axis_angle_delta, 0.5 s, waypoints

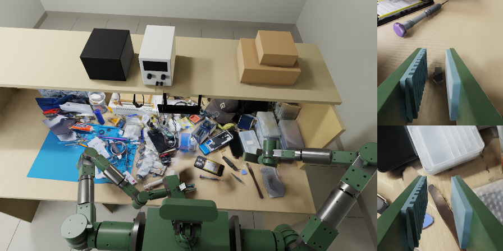R 437 -352 100, 46 -7 -88, -18 -98 -1, 21. L 289 -26 20, 36 -81 -47, -92 -40 0, 17. Camera -108 11 1195, 56 0 -83, 4 -100 3

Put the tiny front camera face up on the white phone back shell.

right position: 0.0 0.0 0.0; gripper: 2.0
left position: 0.0 0.1 -0.4; rotation: 0.24 0.97 -0.01 0.2; gripper: 0.1
